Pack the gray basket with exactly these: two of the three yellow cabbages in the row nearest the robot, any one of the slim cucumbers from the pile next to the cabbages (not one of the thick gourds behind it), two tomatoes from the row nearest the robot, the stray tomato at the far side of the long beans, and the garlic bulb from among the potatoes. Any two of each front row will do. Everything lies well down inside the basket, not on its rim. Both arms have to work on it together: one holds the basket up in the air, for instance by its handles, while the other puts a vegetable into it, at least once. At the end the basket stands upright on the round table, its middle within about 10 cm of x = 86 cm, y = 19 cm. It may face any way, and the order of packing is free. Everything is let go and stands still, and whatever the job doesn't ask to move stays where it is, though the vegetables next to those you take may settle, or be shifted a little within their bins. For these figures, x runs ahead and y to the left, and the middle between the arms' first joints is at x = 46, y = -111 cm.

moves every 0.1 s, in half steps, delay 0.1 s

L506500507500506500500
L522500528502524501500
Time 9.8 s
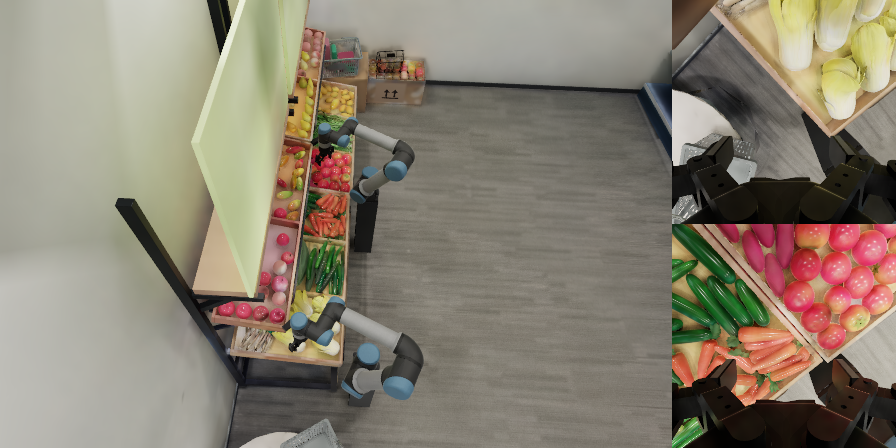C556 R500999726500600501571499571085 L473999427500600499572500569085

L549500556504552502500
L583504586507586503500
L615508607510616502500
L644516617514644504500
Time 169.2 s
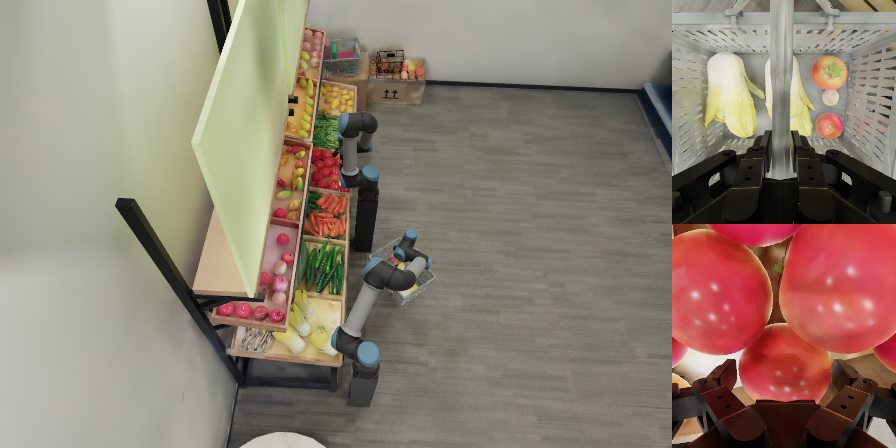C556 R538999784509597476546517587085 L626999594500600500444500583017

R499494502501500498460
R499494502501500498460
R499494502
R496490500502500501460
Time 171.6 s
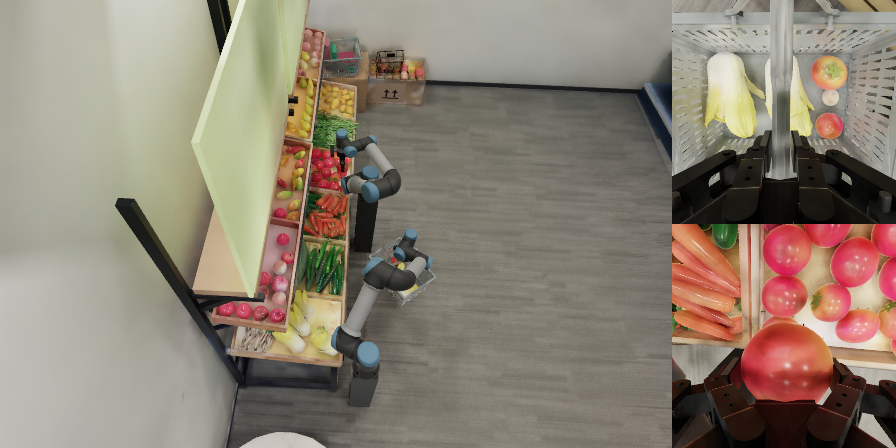C556 R529999744503600496497504600073 L626999594500600500444500583017

R463392368516452514490
R471412393512462512490
R470406386512458512490
R468402381514456513490
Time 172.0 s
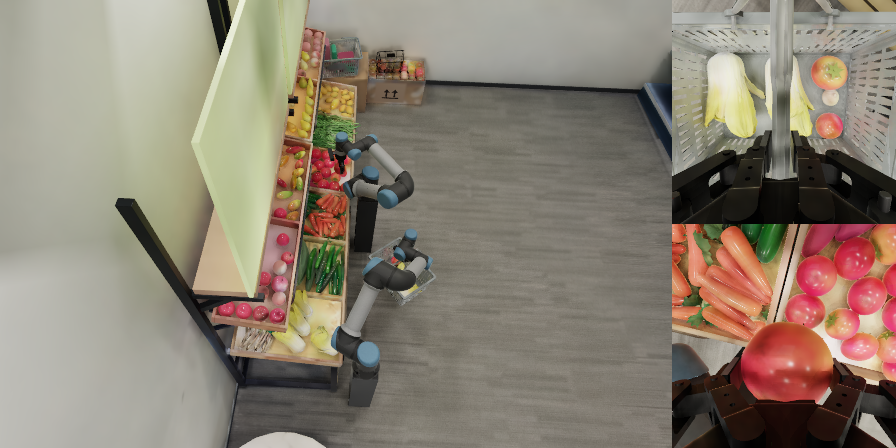C556 R525999731498600502479498598073 L626999594500600500444500583017

R465392368515452516490
R472412394512462512490
R471406387512460512490
R470402382512458512490
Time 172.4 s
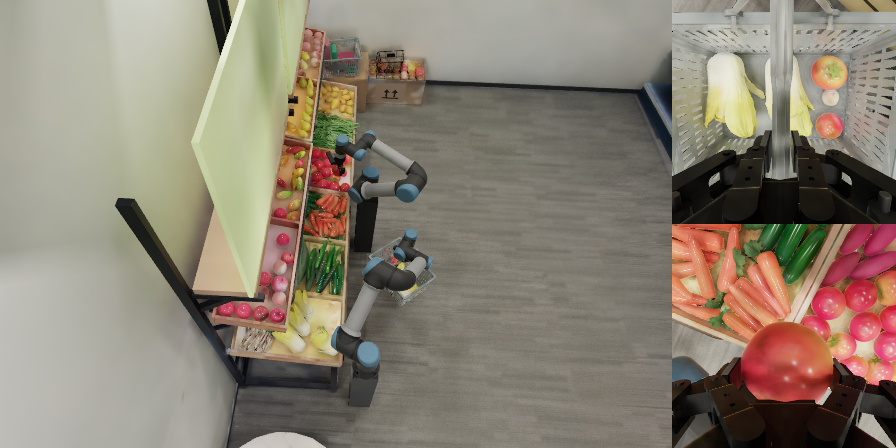C556 R521999717492599507462491592073 L626999594500600500444500583017

R474422406510466511490
R481442432507474508490
R489464457504484506490
R495480478501492503490
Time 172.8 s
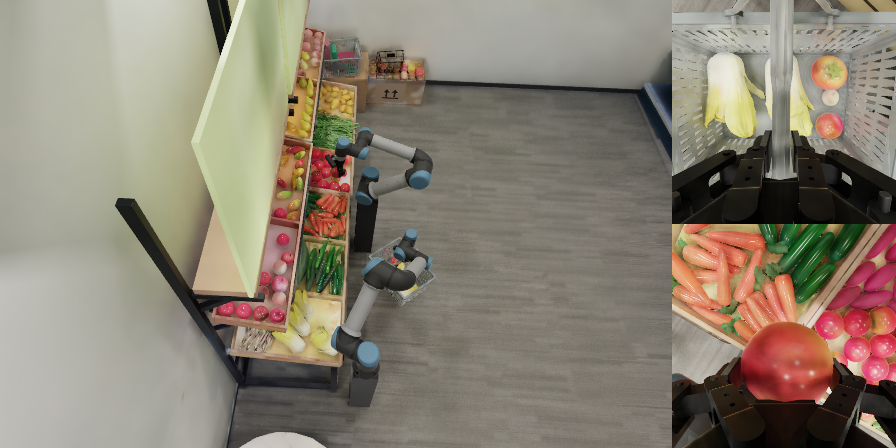C556 R518999706487599509450485585073 L626999594500600500444500583017

R497488488
R498492495
R499494497
hold
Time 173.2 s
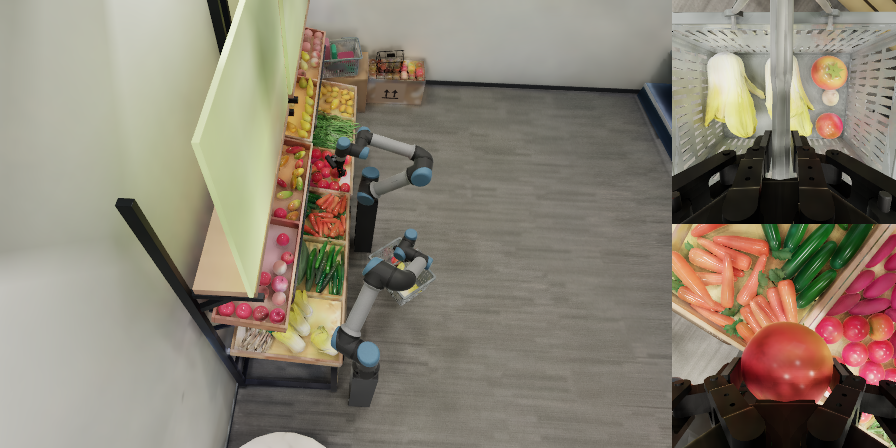C556 R517999704486599509448485584073 L626999594500600500444500583017

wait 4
R496504498
R488510492500496500490
R475518482499490502490
R459530465496482503490
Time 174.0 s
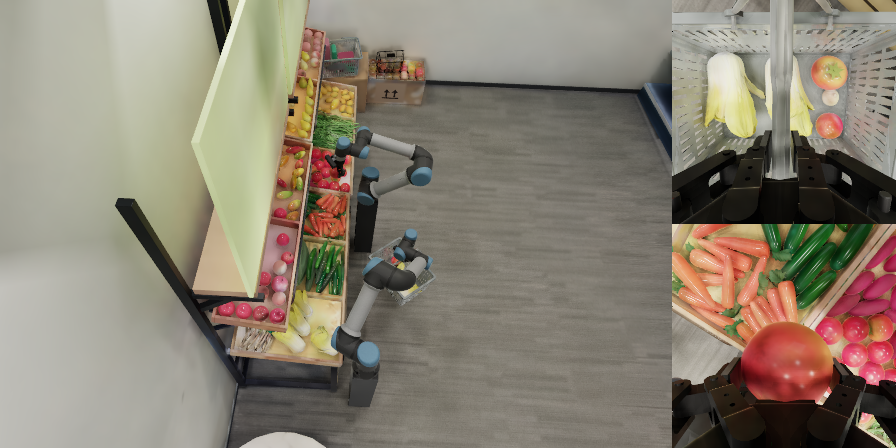C556 R517999703486599509447485584072 L626999594500600500444500583017

R443542447495474502490
R432558424492468503490
R425572401492460503490
R424588376489454504490
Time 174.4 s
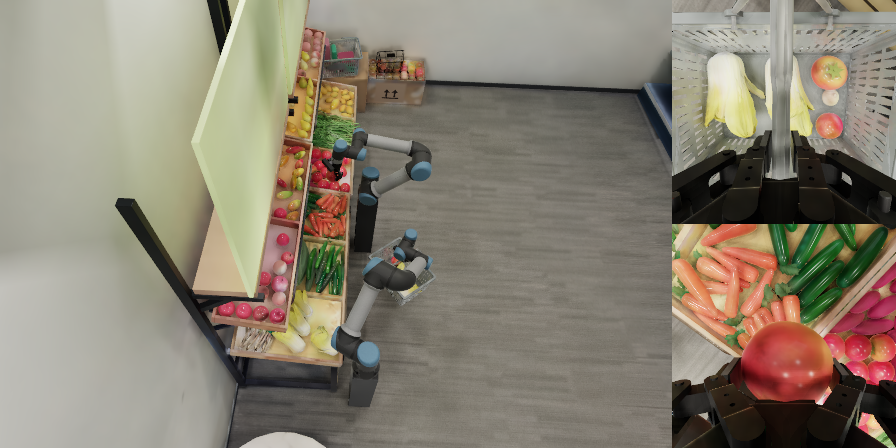C556 R511999698484599506440486579072 L626999594500600500444500583017

R432604349488448503490
R446620324486442502490
R468636299486438502490
R497650282484434501490
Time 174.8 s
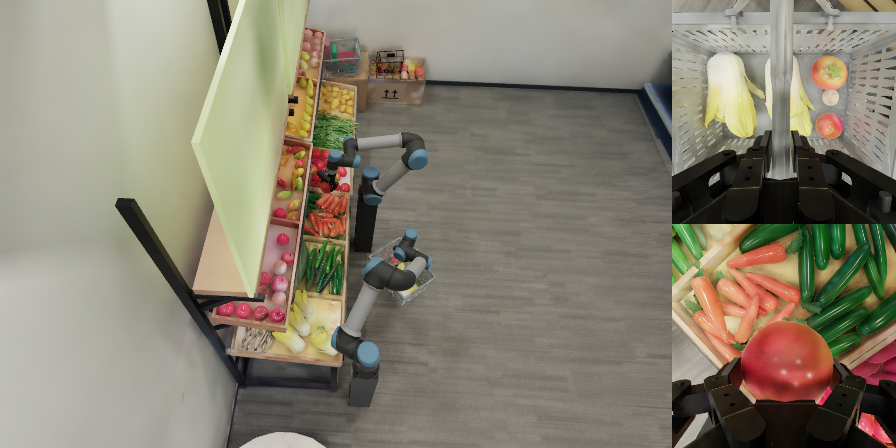C556 R502999681482598498425488565072 L626999594500600500444500583017

R509620327488448501490
R537628318487446500490
R569636311487444500490
R605652295486436498490
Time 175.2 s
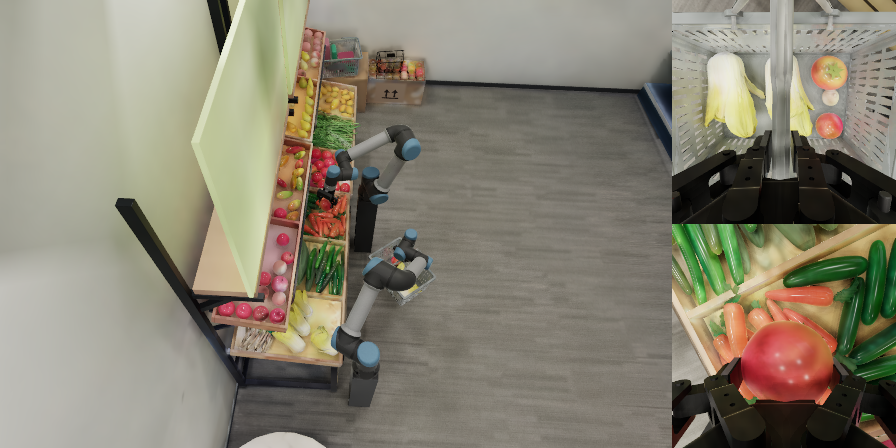C556 R501999658484598488412491546072 L626999594500600500444500583017

R595622337487448499490
R628630337486444496490
R659636345486442496490
R636608381488454497490
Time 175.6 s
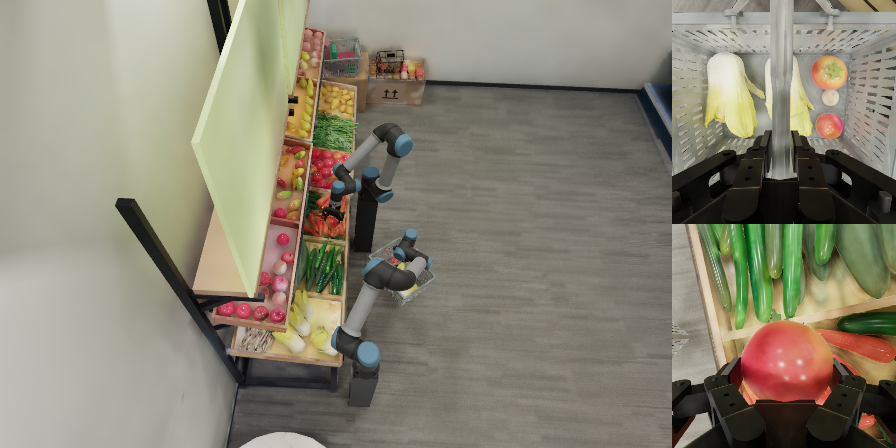C556 R512999636488597479403494524072 L626999594500600500444500583017

R668618382489448495490
R696622393489444495490
R663598422491456496490
R692604431490450493490
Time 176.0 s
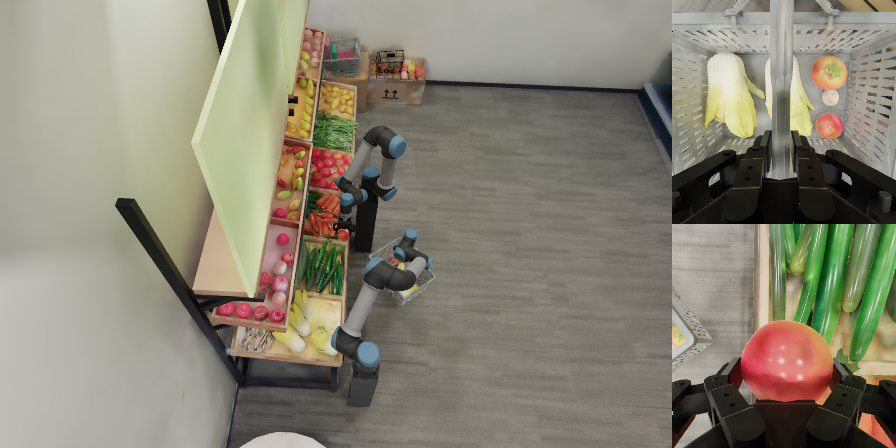C556 R531999621495596472400496503072 L626999594500600500444500583017

R711606447490448493490
R737610461488442492490
R693586476492454494490
R699582494492454494490
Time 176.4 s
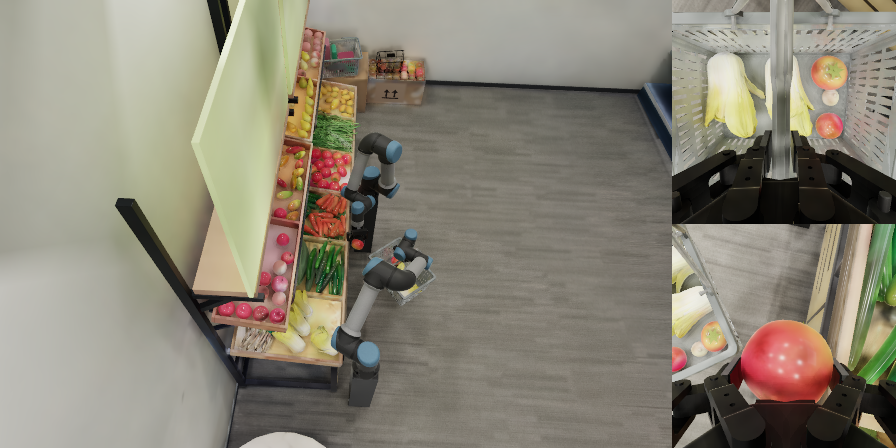C556 R555999613504595468402498482072 L626999594500600500444500583017

R698576511493454492490
R703574525493454492490
R699568538493454492490
R682560546494458493490
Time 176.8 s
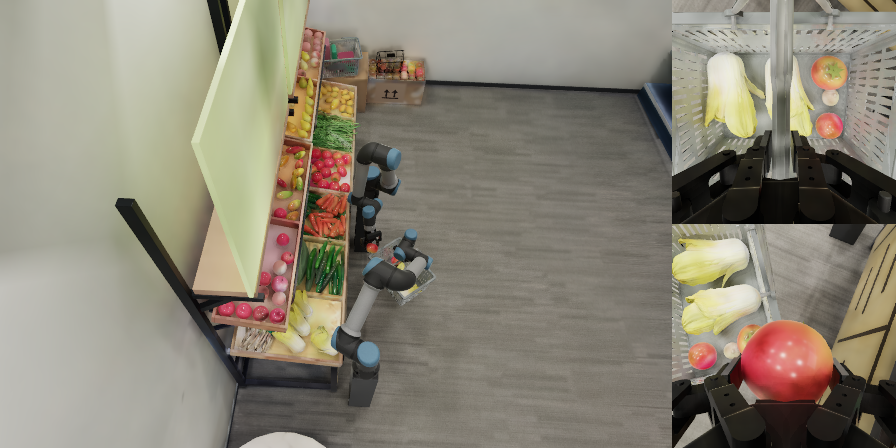C556 R579999613513593466407500464072 L626999594500600500444500583017

R656550549494464493490
R626538546496470494490
R591526536498478495490
R559516525499486497490
